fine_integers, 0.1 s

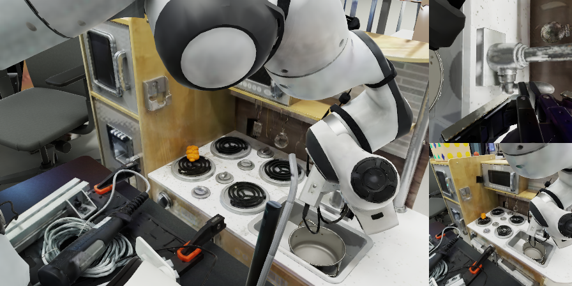R 728 -209 95, 70 34 -63, 65 6 75, 8. Camera -10 -490 650, 60 62 -51, 72 -70 0
72768,-20892,9509,15910,19911,10905,792

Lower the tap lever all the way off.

76182,-21485,9758,15977,19859,10682,789
